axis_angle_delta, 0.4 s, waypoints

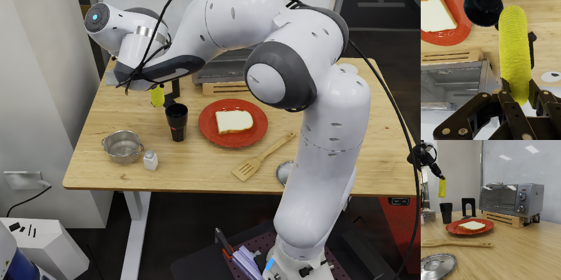R 609 168 292, 41 -41 -81, 58 80 -12, 27. Camera -303 399 969, 61 -29 -73, -42 -91 0

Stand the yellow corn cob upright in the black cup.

position: -4.3 -5.3 -0.9; rotation: -0.12 -0.95 -0.29 13.8; gripper: 0.0
